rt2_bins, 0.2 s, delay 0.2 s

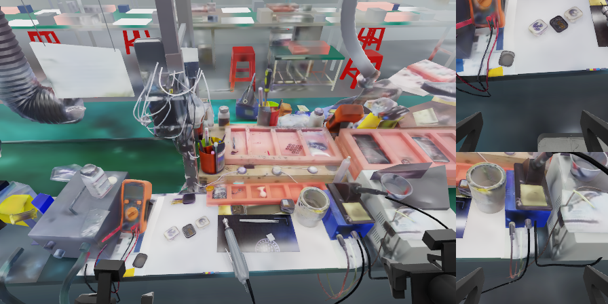R 359 -318 221, 79 -9 -61, 0 -99 14, 89. L 300 266 173, 66 -2 -75, -3 -100 0, 89. Base. Camera 158 60 709, 74 1 -67, 1 -100 0

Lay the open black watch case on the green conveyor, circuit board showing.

0 128 128 128 128 128 128 3 128 128 128 128 128 128 2 135 126 128
